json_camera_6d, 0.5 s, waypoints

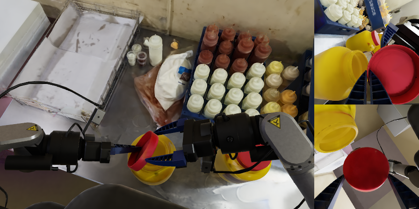R -9 103 592, -92 21 32, -16 55 -82, 92. L -60 128 657, 96 7 27, 27 -2 -96, 5. Camera 925, 0 -41 -91
{"right": {"position": [-0.009, 0.103, 0.592], "rotation": [0.349, 0.810, 0.471, -0.157, 0.546, -0.823], "gripper": 0.092}, "left": {"position": [-0.060, 0.128, 0.657], "rotation": [0.062, -0.997, 0.039, 0.268, -0.021, -0.963], "gripper": 0.005}}

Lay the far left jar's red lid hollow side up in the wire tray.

{"right": {"position": [-0.009, 0.103, 0.592], "rotation": [0.350, 0.810, 0.471, -0.157, 0.546, -0.823], "gripper": 0.102}, "left": {"position": [-0.060, 0.128, 0.657], "rotation": [0.062, -0.997, 0.038, 0.268, -0.020, -0.963], "gripper": 0.000}}
